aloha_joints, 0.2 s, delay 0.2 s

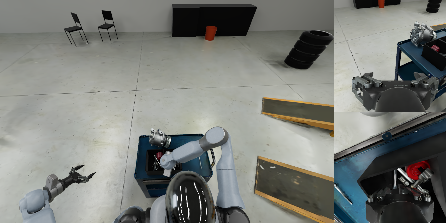R joints -133 -87 84 108 2 -33 -64, 402 -16 43, 34 -23 -91, 36 93 -10, 17. L joints 121 -38 -109 -92 -39 24 75, 305 574 229, 71 -39 -59, -48 -88 1, 103. Camera -44 59 1158, 68 -1 -74, -2 -100 -1
[2.119, -0.665, -1.896, -1.610, -0.674, 0.424, 1.314, 1.00, -2.317, -1.514, 1.461, 1.876, 0.037, -0.574, -1.119, 0.16]

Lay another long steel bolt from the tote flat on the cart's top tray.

[2.119, -0.665, -1.896, -1.610, -0.674, 0.424, 1.314, 1.00, -2.408, -1.480, 1.469, 1.840, -0.070, -0.567, -1.150, 0.18]
